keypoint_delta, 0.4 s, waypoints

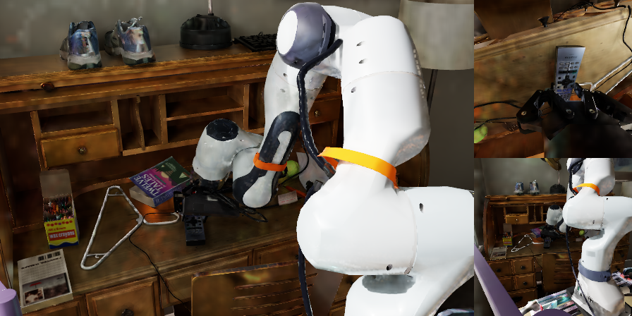R -118 672 1047, -24 90 36, -97 -19 -18, 51. Camera 715, 0 43 90, 100 0 0

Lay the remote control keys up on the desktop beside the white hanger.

R502509491463492495540507510
